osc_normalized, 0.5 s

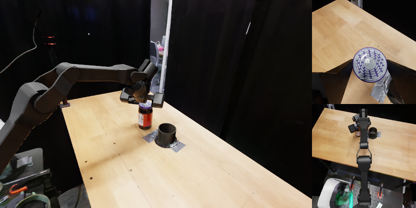R 552 239 132, 47 47 -75, 71 -70 1, 61. Camera 247 -324 474, 48 74 -47, 86 -51 6

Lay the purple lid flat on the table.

[-0.011, -0.006, 0.150, 0.013, 0.008, 0.007, -0.17]
